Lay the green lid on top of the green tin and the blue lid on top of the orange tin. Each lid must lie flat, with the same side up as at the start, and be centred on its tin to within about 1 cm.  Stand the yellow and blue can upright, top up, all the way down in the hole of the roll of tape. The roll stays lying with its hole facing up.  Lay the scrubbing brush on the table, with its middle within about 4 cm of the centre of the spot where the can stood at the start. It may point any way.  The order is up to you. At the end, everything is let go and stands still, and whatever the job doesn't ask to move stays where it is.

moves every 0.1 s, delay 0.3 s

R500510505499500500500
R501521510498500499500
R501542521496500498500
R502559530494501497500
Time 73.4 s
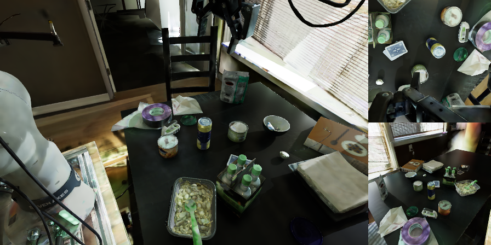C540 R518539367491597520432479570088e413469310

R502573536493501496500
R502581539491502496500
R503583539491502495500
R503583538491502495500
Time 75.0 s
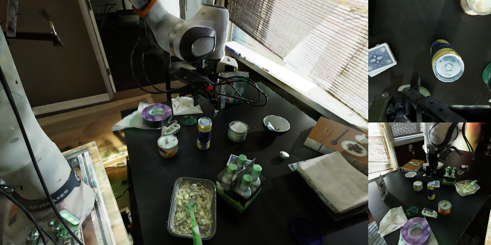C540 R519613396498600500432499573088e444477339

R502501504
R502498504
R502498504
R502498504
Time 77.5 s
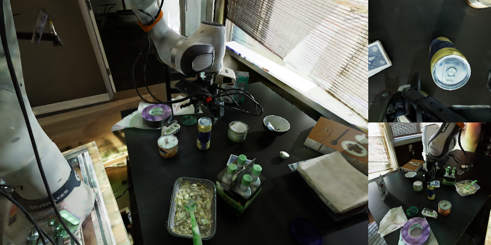C540 R520622399500600500432500573088e449480344

R502513501
R502514501
R501514501
R501513501
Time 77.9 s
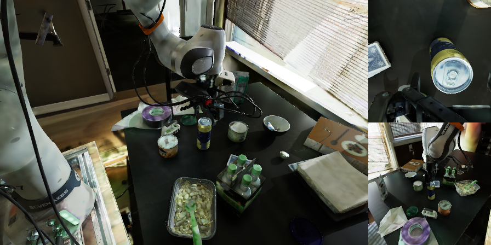C540 R520624399500600500432500573088e450481345

R501514501
R501514501
R501513501
R501514501
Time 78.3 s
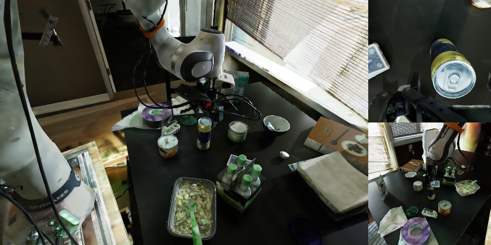C540 R520627399500600500432500573088e451482346

R501514501
R501513501
R501511501
R502508501
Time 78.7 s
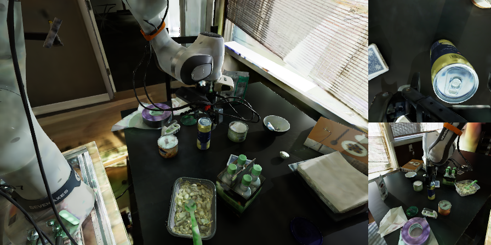C540 R520629399500600500432500573088e452483347

R502506502
R502505502
R501505501
R501504501
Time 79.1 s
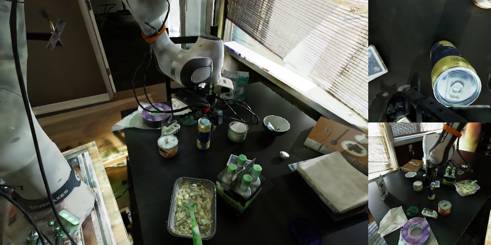C540 R520630399500600500432500573088e453484348

R500503501
hold
hold
hold
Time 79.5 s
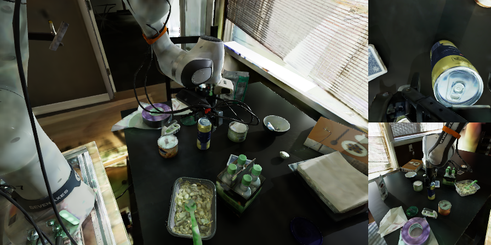C540 R520632399500600500432500573088e454485349

hold
hold
hold
R500499499500500500460
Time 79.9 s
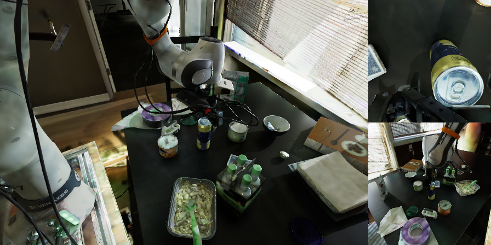C540 R520632399500600500432500574088e454485349

R500499499500500500460
R500499499500500500460
R500499499500500500460
R500499499500500500460
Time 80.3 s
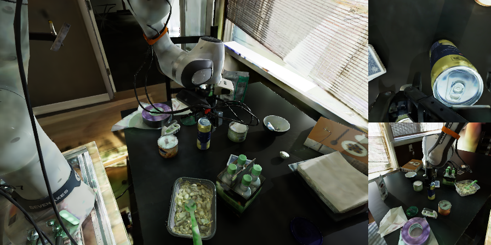C540 R520632399500600500432500574080e454485349

R500499499500500500460
R500499499500500500460
R500499499500500500460
hold
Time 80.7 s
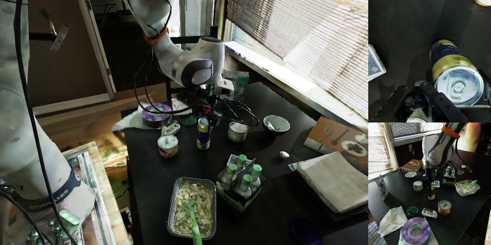C540 R520632399500600500433500574058e454485349

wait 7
R500486499
R499474499
R493454505
R486436509
R469431523
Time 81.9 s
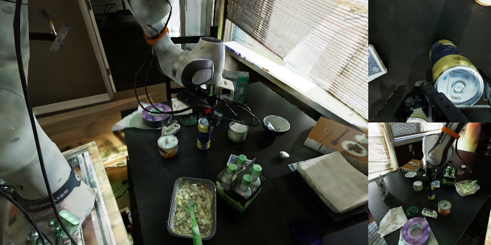C540 R521631399500600500433500574058e452484348

R453433535
R436448547
R427464552
R424480553497501499490
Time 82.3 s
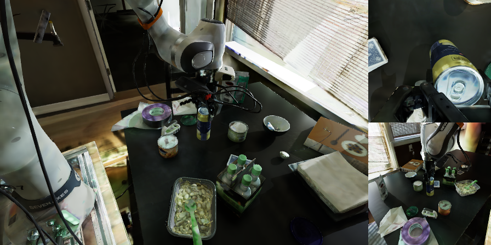C540 R517615405500600502432498573058e445479344

R426489552497501499490
R430496552497501499490
R432498552497501499490
R438500551497501498490
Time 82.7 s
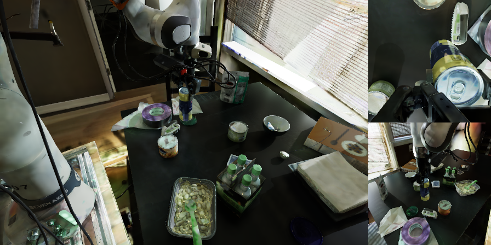C540 R495606423499600503432497573058e436475343

R444503551497502498490
R455508547497502498490
R463512542497502499490
R478519530496502499490
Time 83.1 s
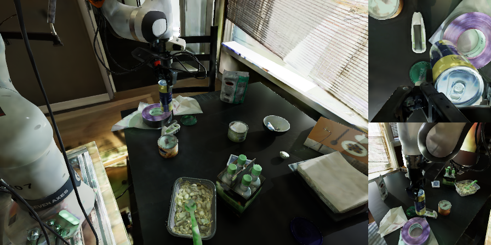C540 R474606438499600503431497572058e432476347

R489524522497502499490
R498526514497501498490
R502526510498501498490
R503519510499501497490
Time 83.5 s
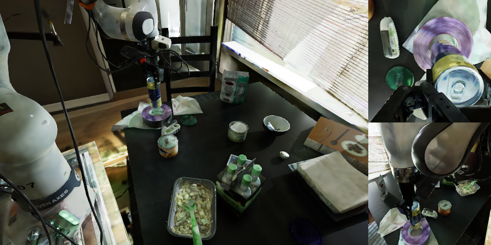C540 R463610447498600501432498573058e432478352

R503511509499501497490
R503504509500501497490
R503500509500501497490
R503499509500501497490
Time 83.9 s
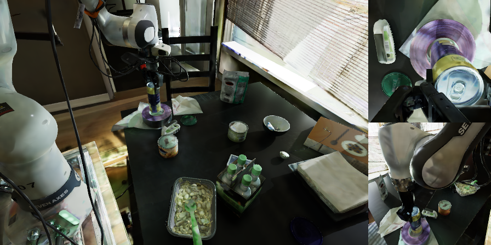C540 R462617447498600500432499573058e434481356

R503500508500501497490
R502501507
R501502505
R501502502
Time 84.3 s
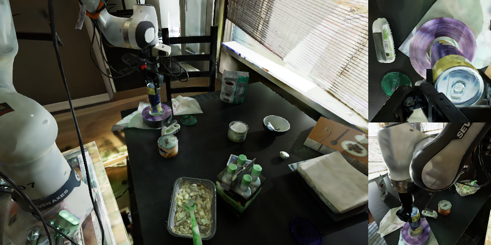C540 R463616448499600500432499573058e434481357

hold
hold
hold
hold
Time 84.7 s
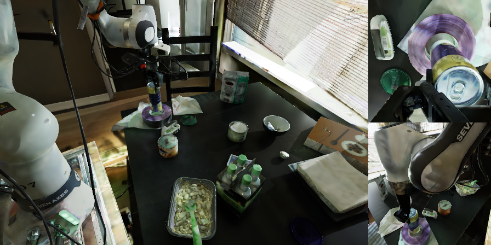C540 R463617449500600500432500574058e434482358

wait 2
R499502501
R498504501
R498506502
R498508502
R499510501
R499510501
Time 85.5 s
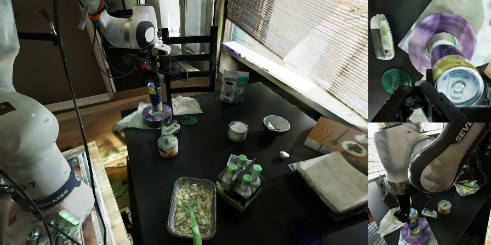C540 R463617449500600500432500573058e434482359

R500510501
R500510501
R500509501
R501510501
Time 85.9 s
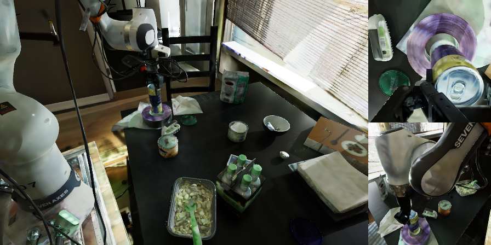C540 R463620450500600500432500573058e434483360

R501510501
R501509501
R500510501
R500510501
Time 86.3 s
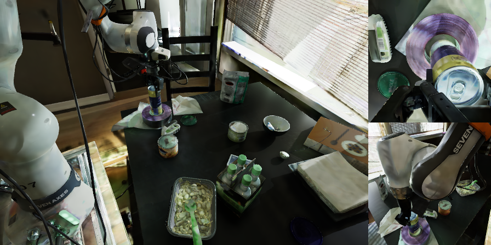C540 R463622450500600500432500573058e435484361

R500509501
R500509501
R500510500
R500509500
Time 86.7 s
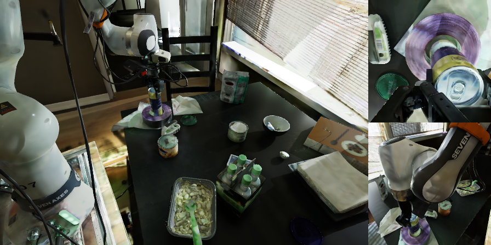C540 R463625450500600500432500573058e436485362

R500510499
R500510499
R500509499
R500509498
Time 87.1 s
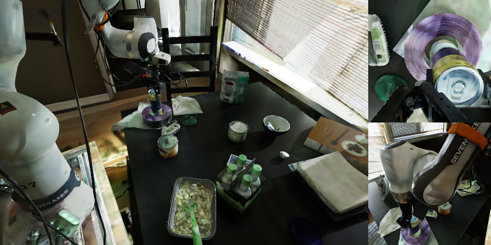C540 R463627449500600500432500573058e436486363

R499510498
R499509498
R499507498
R499504498
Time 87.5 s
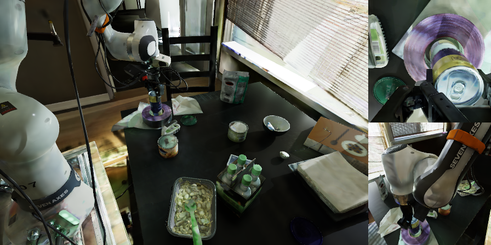C540 R463629449500600500432500573058e437487364

R500502499
hold
hold
hold
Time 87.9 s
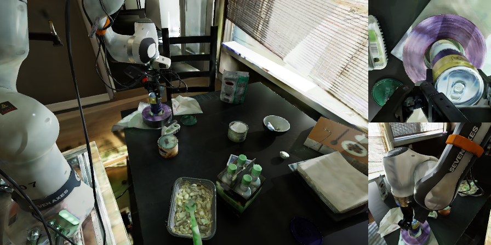C540 R463631449500600500432500573058e437488365

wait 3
R499500499500500500531
R500500499500500500531
R500500499500500500531
R499500498500500500522
R499500497499500500514
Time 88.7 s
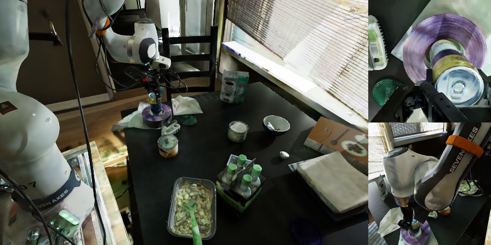C540 R463631449500600500432500573065e437488365

R499500497499500500505
R499500497
R499500497
R499500497
